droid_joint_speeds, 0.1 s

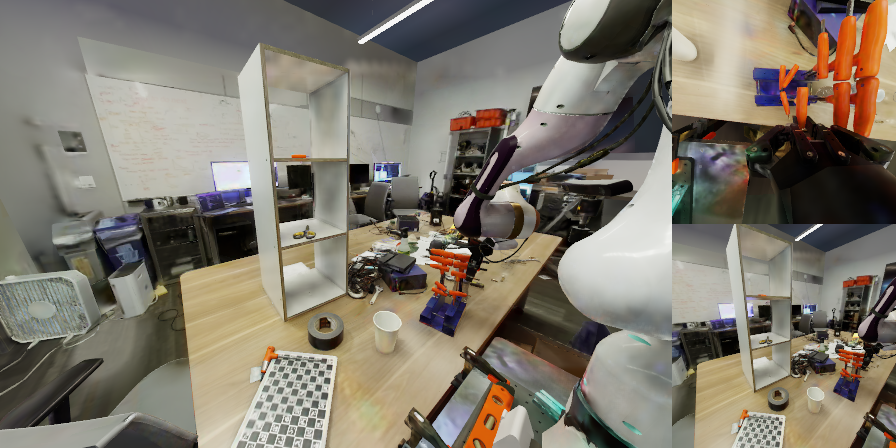R joints -44 7 -1 -150 1 169 119, 341 -345 208, 15 -14 -98, 22 -96 17, 16. Camera 74 430 602, 78 -56 -28, -58 -81 -1

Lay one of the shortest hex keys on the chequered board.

[0.01, -0.48, -0.01, 0.06, -0.05, -0.53, 0.04, 1.00]
